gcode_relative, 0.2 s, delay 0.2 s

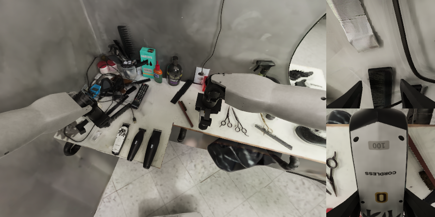R 560 -177 103, 14 -7 -99, 36 93 -2, 50. L 591 310 20, 11 -13 -99, 75 66 0, 48. Base. Head -5 56. Camera 166 55 726, 56 -5 -83, -9 -100 0

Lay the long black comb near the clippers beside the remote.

T1 G91 G1 X0.0 Y0.0 Z0.0 A0.0 B0.0 C0.0 S33.6
T2 G91 G1 X1.4 Y-0.1 Z-3.7 A0.0 B0.0 C0.0 S47.2
